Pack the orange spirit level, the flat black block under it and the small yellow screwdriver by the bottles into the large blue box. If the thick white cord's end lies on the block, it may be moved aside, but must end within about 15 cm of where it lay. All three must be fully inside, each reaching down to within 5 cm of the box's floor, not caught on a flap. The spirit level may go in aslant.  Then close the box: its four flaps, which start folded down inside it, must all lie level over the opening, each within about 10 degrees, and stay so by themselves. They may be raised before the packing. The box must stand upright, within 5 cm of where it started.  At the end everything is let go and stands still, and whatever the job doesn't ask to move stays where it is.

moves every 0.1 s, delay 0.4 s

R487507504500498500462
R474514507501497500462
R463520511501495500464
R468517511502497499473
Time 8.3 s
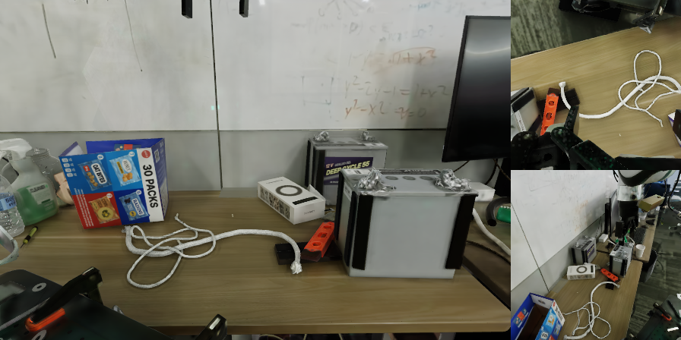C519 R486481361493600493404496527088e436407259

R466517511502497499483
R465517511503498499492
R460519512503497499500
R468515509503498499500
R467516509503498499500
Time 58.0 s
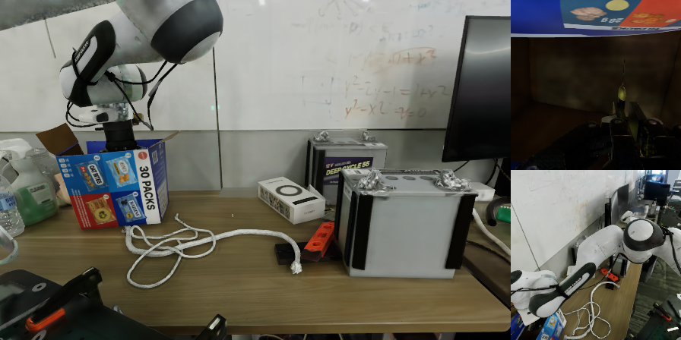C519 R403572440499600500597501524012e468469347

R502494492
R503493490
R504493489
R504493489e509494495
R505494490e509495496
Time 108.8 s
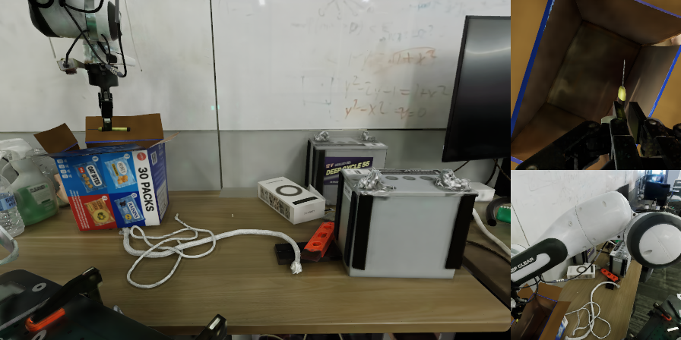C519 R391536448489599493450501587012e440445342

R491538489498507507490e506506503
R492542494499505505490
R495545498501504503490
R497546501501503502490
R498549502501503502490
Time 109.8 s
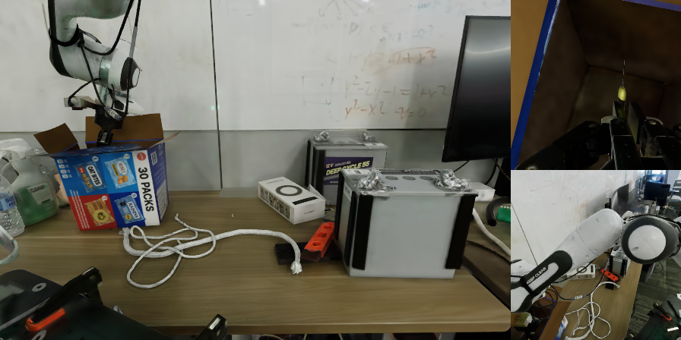C519 R386563437468593485463502593012e446451345

R499530509503501500490
R499523509503501500490
R499519509503501500490
R500517509503502500490
R500516508503502500490
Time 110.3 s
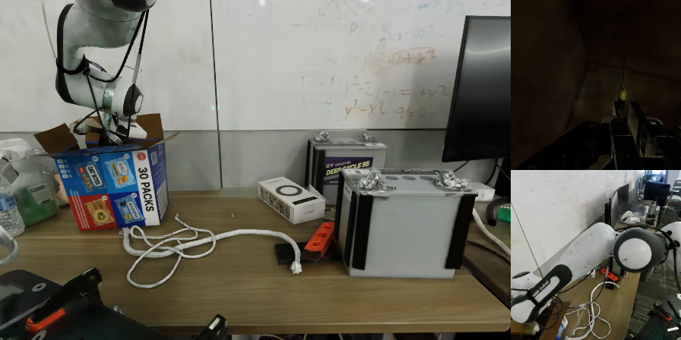C519 R386578436467593485463502593012e446459349

R500515508503502500490
R500515507503501499490
R500515507
R500514507
R500511508503502500490
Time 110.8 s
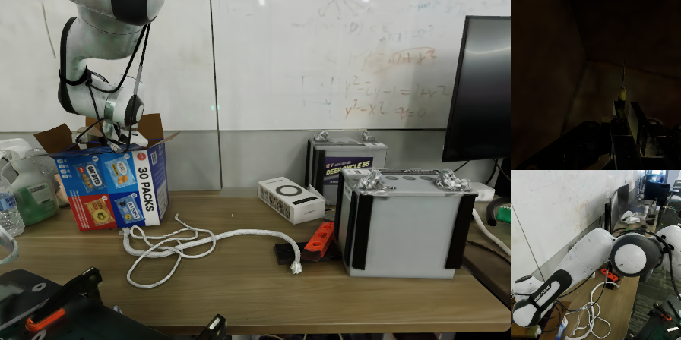C519 R385583436466593485463502593012e445462350

R500508508502502500490
R501506508
R501505507
R500505506
R500505505
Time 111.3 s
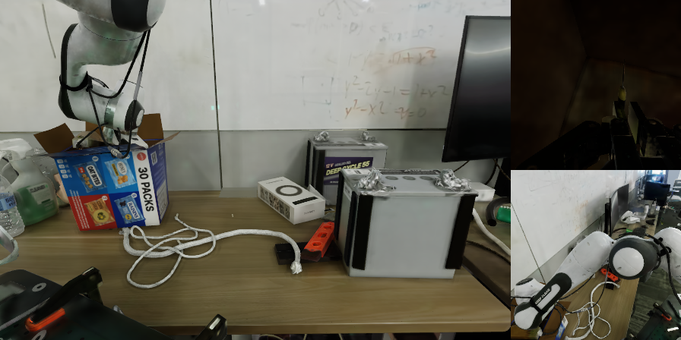C519 R385587436467593485463502593012e445464350

R500504504
R500503502
hold
hold
hold
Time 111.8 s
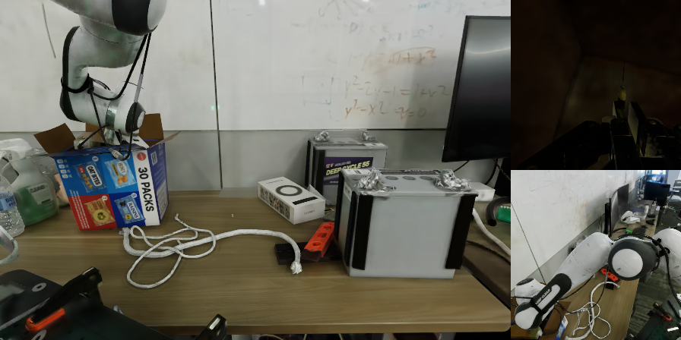C519 R386588437466593486464501593012e445465351

R500499500500501500519
R500499500500501500519
R500499499500501500519
R500499499500500500511
hold
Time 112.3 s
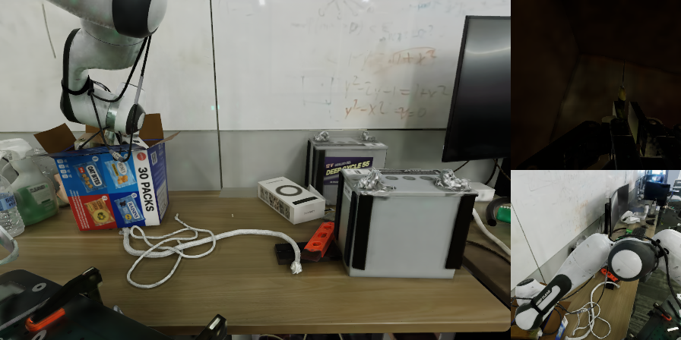C519 R386588438466593487464500593012e445466351

hold
hold
hold
hold
hold
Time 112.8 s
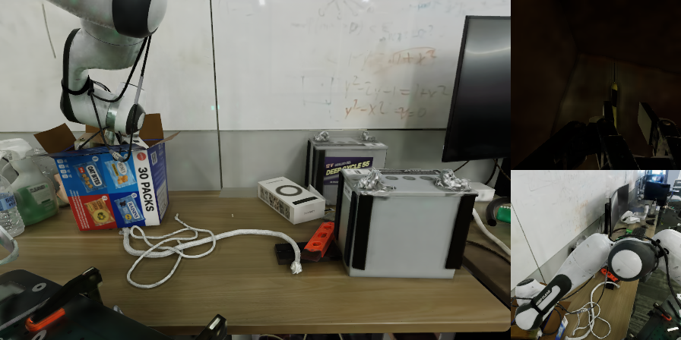C519 R386588438466593487464500593031e445466351

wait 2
R501492495
R502484491
R502466490
R503449489
R504436488
R506429486
R508428482497500500500
R507429481496500500500
R507428478496500501500
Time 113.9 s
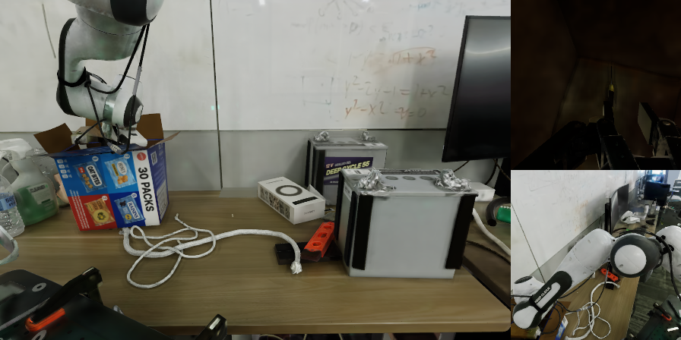C519 R385581439467594489464498593031e445461349

R507426477496500501500
R512427475496500501526e503453467
R517430474496499500526e503454465
R529448474497496499523
R540466474499494498515
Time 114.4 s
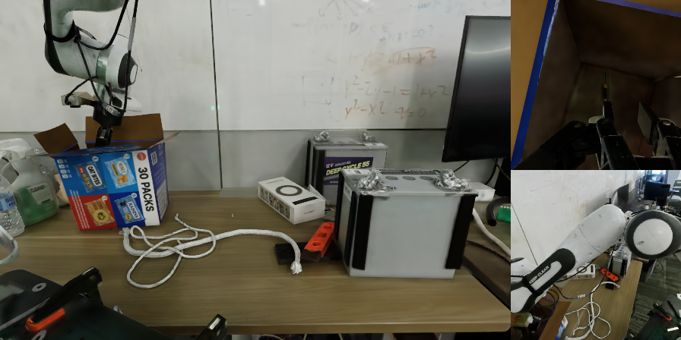C519 R386556438468594491464497593031e447446342

R543481475499492499506
R546491475499491499500
R547494475499490499500
R547494476500490498500
R535493479500492499500
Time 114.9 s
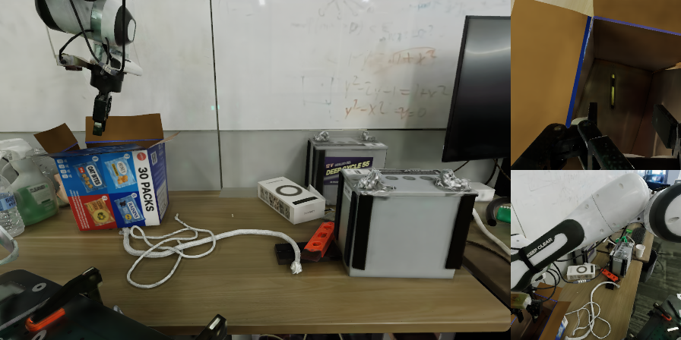C519 R394535434471595490463498593057e448433333

R536493479500492498500
R539493479500491497500
R545494478501490497500
R536494481500491497500
R539496481500491497500
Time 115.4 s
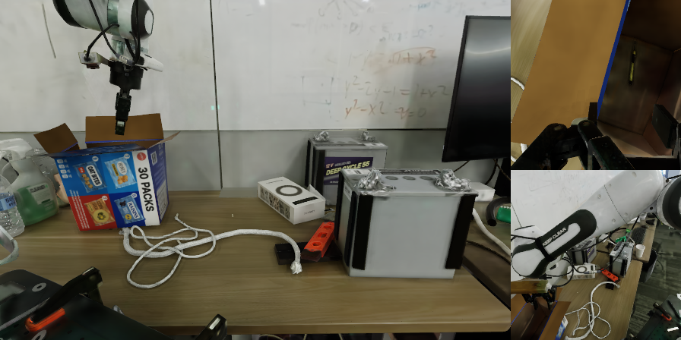C519 R410535429475596490456499590056e452428327

R541498480500490496500
R546500479501490496500
R549502478501489496500
R551504478501490496500
R550505479502490496500
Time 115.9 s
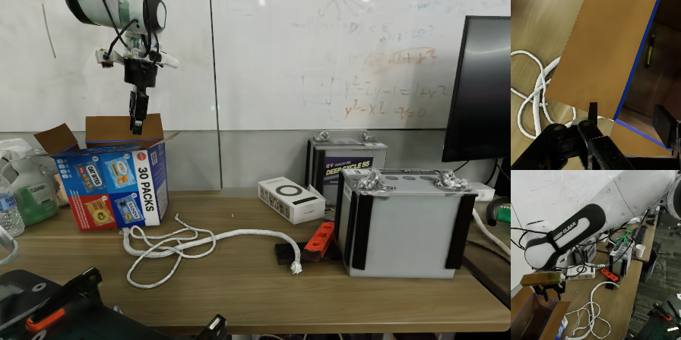C519 R423534425480597490450499586056e454424322

R548507480502490496500
R547509480502490496500
R546510480502490496500
R545512480502490496500e499492487
R545514480502490496500e499493489
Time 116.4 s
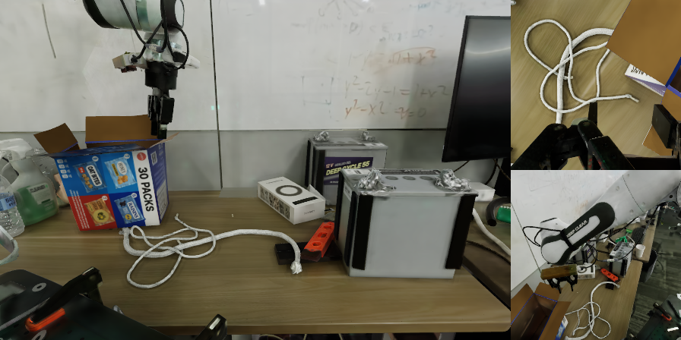C519 R441537419487598488442502582056e456421318

R544514480502490496500
R530509485502492497500
R529509486501492497500
R531511485501491496500
R538514483501491496500
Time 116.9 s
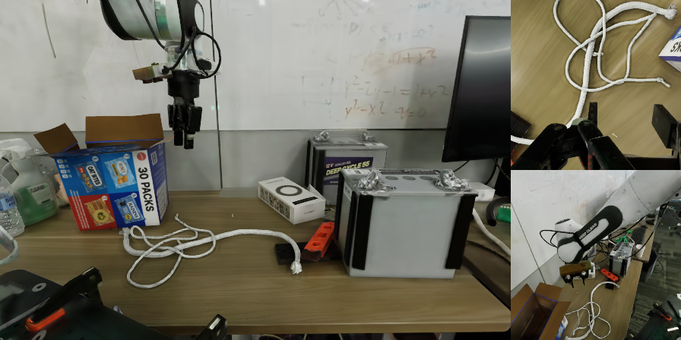C519 R458542412493599488436505576056e458420315

R530511486501492498500
R532512485501492498500
R535513485502492497500
R540516484502491497500
R530512486501493498500
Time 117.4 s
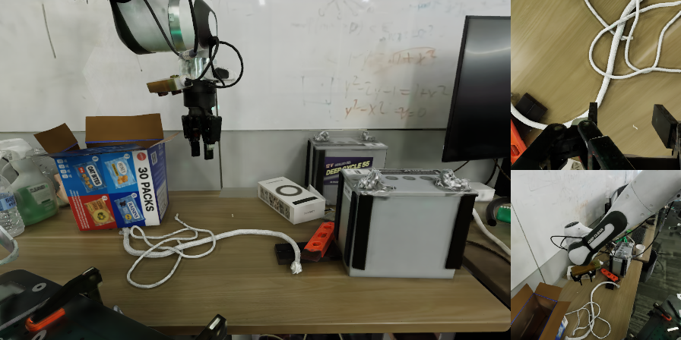C519 R470548407499599488431508572056e459420314

R531514486501493498500
R533515487501492498500
R538519485501491497500
R530516489500492498500
R532518489500492499500
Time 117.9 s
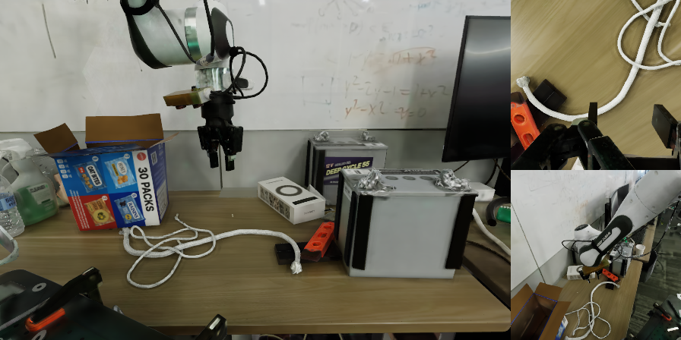C519 R482553402504599489427510568056e462420313

R533519489501492498500
R539522488501491498500
R531518490500493499500
R532519489500493499500
R534520489501492498500
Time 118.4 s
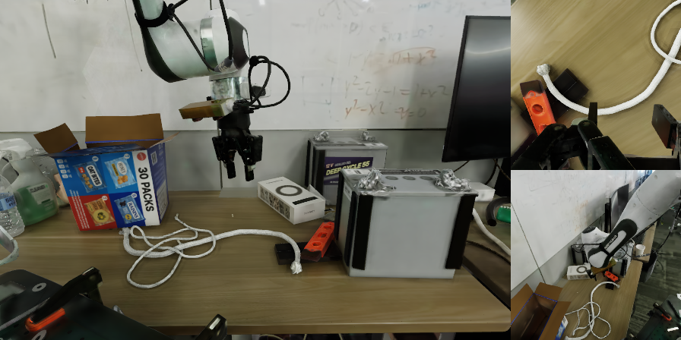C519 R493558397510599490424514563056e465421312

R539522488501491497500
R530518490500493498500
R532519489500493499500
R534520490500492498500
R538520489501491498500
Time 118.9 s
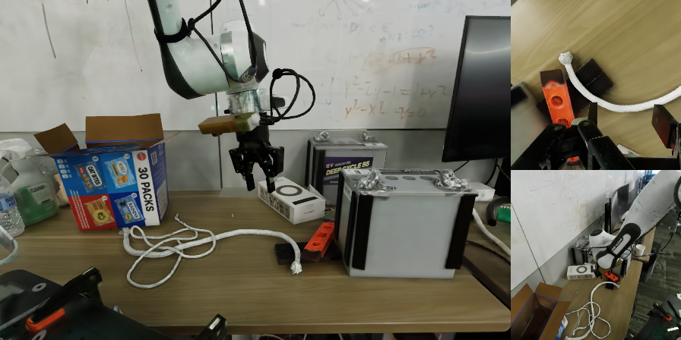C519 R506564392515599491421517558056e469423313

R532518491501493499500
R529517492500493499500
R525515494500494499500
R523513496500494499500
R522512498500494499500
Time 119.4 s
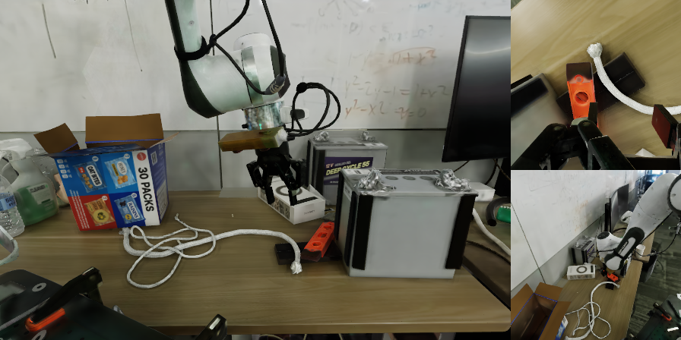C519 R517570387519598493418520554056e473425314

R521511499500495499500
R519510500500495499500
R518509501501495500500
R517508501501495500500
R517508501500496500500e506508506
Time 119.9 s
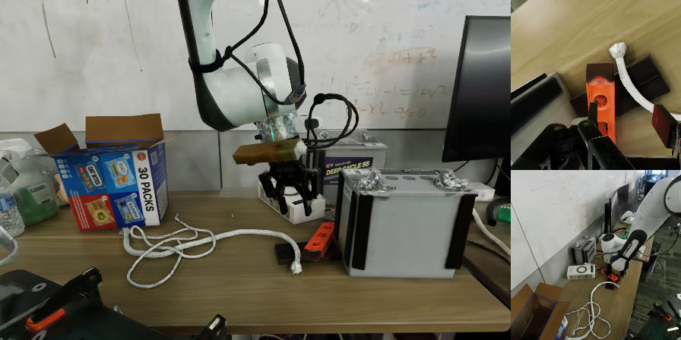C519 R524574383522597493416522550056e476427315

R517508500500496499500e506508506
R514507502500496499500
R510506504500496500500
R507505505500496500500
R507504505500497500500
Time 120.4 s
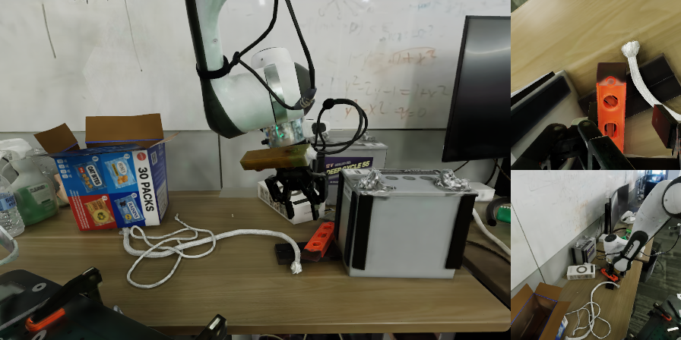C519 R528576382523597494416523549056e478428315

R506504505499497500500
R507504504499497500500
R506504504
R504503502
R502502501
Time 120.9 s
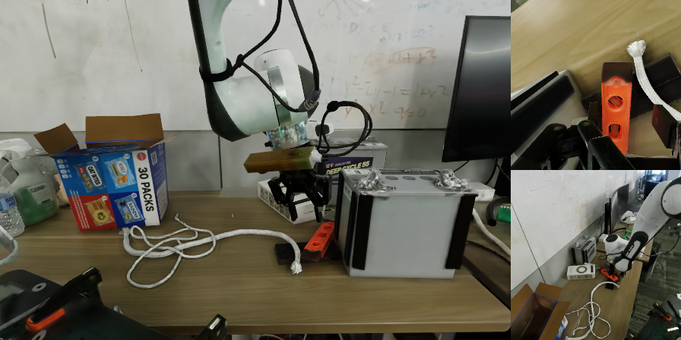C519 R530576381523597495415523548056e478429315

hold
hold
hold
R499499499
R499499499
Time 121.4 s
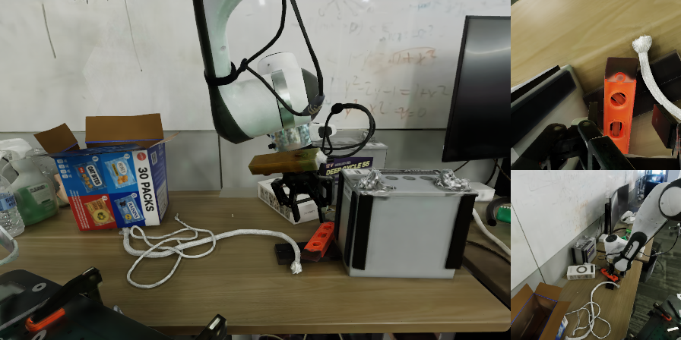C519 R531578382523597495414523546056e479430316

R499499499
R499499499
R499499499
R499499499
R499499499
R501514498
R503527497
R504537497
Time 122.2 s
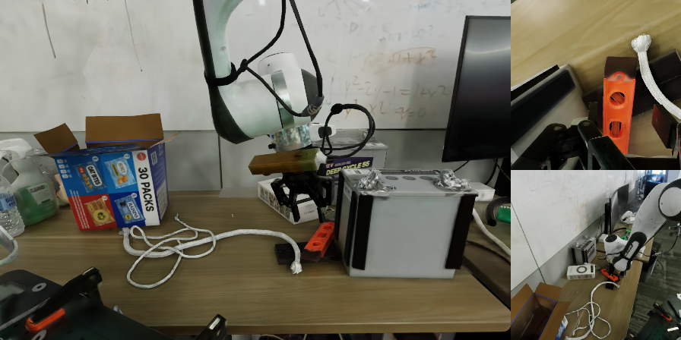C519 R531578383523597495414523546056e479431317

R504537500
R506535503
R507530505
R507526506503500498500
R506521507503500498500
R505518507503500498500
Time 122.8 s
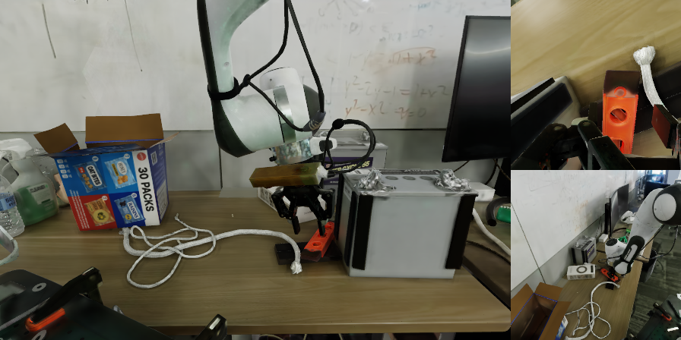C519 R531586380522597493414523545056e481435320

R504516506503501499500
R504514506503501499500
R504514505
R504514505
R503513505
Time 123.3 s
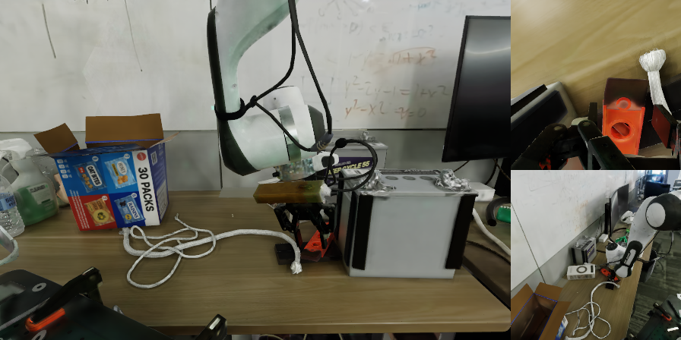C519 R533593380522597493414523545056e483440324

R502510505
R502508505
R500506505
R500506505
R500506505
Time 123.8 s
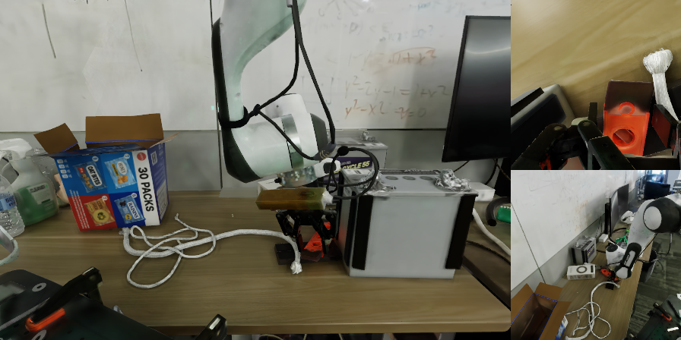C519 R534596380522597493414523545056e485443325

R500506505
R499506504
R499505502
R498504501
R498503501
R497502500
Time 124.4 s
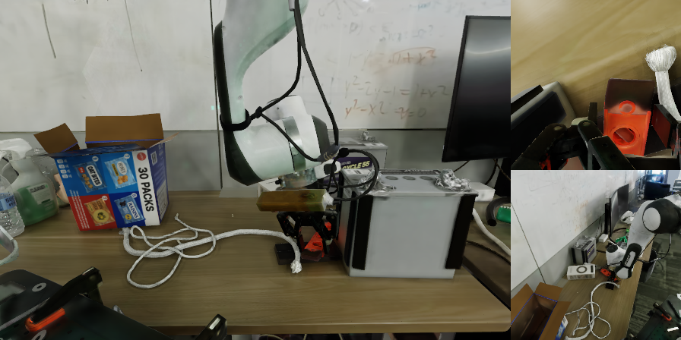C519 R535597380523597494414523545056e485444325

R497502500
R497501499
R498501499
R498501499
R498501499
